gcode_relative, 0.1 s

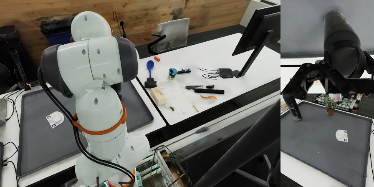R 538 -165 242, -5 -14 -99, 100 -8 -4, 60. Camera -209 6 879, 61 -29 -74, -42 -91 1

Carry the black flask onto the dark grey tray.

G91 G1 X0.1 Y0.2 Z-1.8 A0.0 B0.0 C0.0 S19.5
